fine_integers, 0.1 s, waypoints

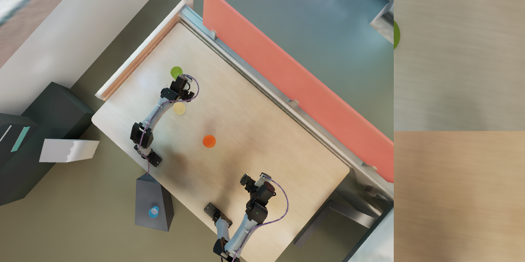R 323 -260 232, 41 6 -91, 15 -99 1, 92. L 459 388 129, 42 7 -91, 19 -98 1, 92. Camera 280 123 1300, 4 3 -100, 66 -75 0
32300,-26001,23206,-30336,-2353,-6643,9237,45864,38771,12934,-30257,-2894,-6753,9220

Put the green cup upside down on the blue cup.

32302,-26009,23207,-30305,-2526,-6658,9300,47667,44150,13310,-29878,-4124,-6623,9300
